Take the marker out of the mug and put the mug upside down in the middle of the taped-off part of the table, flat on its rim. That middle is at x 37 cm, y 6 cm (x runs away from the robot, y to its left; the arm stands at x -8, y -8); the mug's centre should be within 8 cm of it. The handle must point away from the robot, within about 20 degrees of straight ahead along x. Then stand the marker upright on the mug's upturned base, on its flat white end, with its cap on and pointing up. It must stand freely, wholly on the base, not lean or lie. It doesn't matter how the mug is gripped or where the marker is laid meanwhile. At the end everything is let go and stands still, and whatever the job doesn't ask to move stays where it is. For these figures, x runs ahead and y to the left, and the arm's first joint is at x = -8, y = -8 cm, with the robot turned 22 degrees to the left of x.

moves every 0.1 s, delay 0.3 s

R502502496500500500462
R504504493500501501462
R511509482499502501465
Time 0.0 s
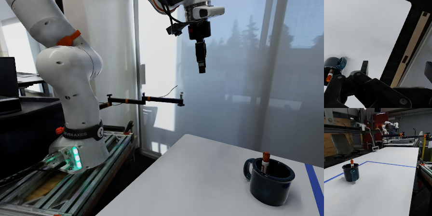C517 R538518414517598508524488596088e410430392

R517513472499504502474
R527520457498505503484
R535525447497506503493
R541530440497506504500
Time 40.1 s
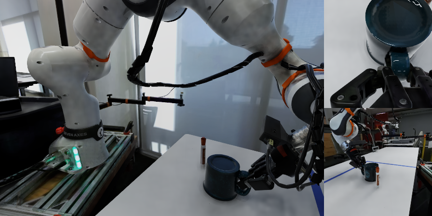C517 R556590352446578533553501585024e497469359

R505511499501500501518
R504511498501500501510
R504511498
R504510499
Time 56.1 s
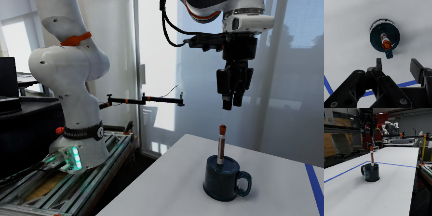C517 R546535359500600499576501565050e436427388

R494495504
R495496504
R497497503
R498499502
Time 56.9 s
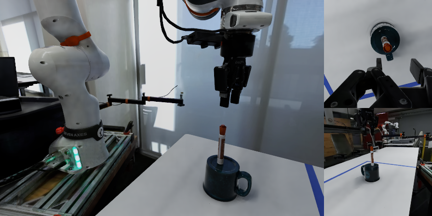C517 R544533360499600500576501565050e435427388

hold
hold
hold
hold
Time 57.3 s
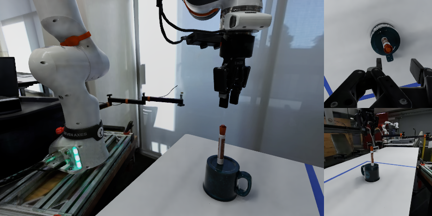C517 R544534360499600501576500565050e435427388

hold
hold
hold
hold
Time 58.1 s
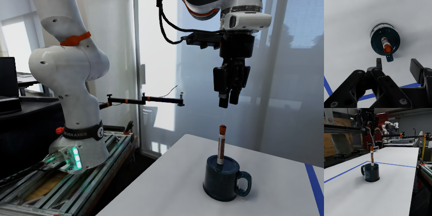C517 R544534361499600501576500565050e435427388

hold
hold
hold
hold
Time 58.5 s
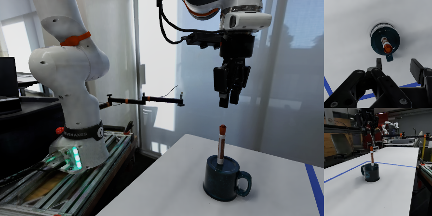C517 R544534361499600500576500565050e435427388

done
